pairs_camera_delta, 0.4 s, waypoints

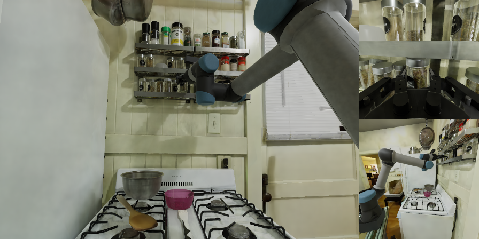R 20 -197 977, -34 8 94, 94 3 34, 41. Camera 277, 1 -100 9

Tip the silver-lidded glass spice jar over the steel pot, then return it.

position x=-6 y=-4 z=-59 rotation rx=-0.2 ry=-0.1 rz=+0.0 grip=-40
